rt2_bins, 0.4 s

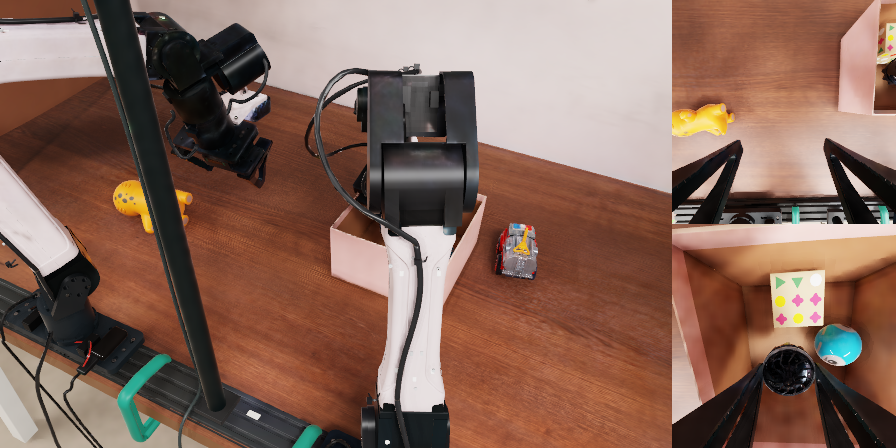R 365 -79 89, 24 0 -97, -3 -100 0, 50. L 260 140 173, 35 0 -94, 0 -100 0, 85. Camera -318 -332 717, 66 35 -66, 46 -89 0

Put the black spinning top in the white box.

0 129 129 109 128 128 128 232 128 128 128 128 128 128 38
